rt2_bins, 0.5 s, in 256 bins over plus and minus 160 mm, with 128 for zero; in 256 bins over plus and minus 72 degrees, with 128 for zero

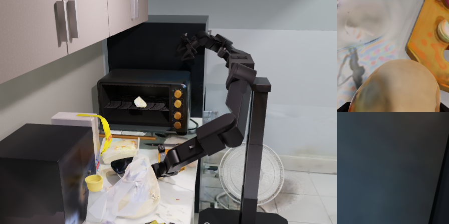R 341 -288 463, 77 2 -63, 35 -85 40, 99. L 360 406 32, 40 -68 -62, -87 -50 0, 64. Camera 134 1776 839, 13 -93 -34, -99 -14 0

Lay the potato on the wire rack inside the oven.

0 128 128 128 128 128 128 2 134 102 199 120 126 123 195
